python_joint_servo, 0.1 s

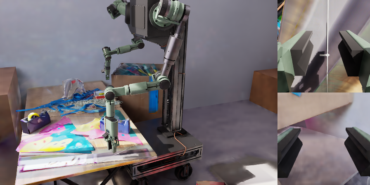R joints 64 -94 -70 -103 -29 85 11, 138 -697 176, -16 -70 -70, -16 -68 71, 52. L joints 72 107 -91 -67 6 82 -35, 455 351 55, 1 0 -100, 28 -96 0, 31. Torso joints 643. Base. Camera 848 1576 869, -39 -85 -34, -91 42 0
right.servo_j([1.118, -1.643, -1.218, -1.793, -0.514, 1.476, 0.194])
right.gripper.move(0.052)
left.servo_j([1.262, 1.867, -1.591, -1.177, 0.110, 1.428, -0.603])
left.gripper.move(0.031)
torso.move(0.643)
base.move(0.000, 0.000, 0.000)

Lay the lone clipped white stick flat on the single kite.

left.servo_j([1.279, 1.818, -1.493, -1.180, 0.040, 1.420, -0.682])
left.gripper.move(0.020)
